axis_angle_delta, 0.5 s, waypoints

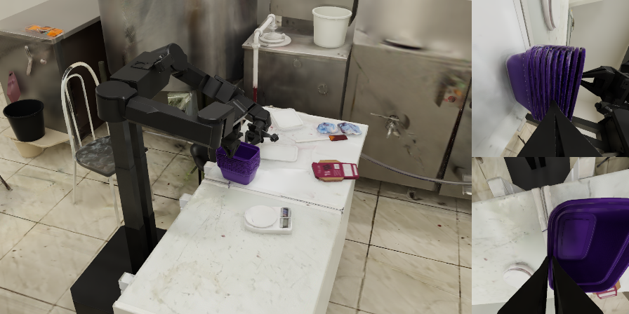R 342 44 148, 0 0 -100, 17 99 0, 6. L 367 173 115, -16 -92 -35, -6 -34 94, 0. Camera 934 -1451 1240, -29 77 -56, 93 36 0

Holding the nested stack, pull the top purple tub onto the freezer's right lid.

right position: -0.1 0.1 1.5; rotation: 0.51 0.83 -0.22 0.5; gripper: 0.0
left position: -0.1 -0.1 0.2; rotation: -0.48 0.04 -0.87 0.3
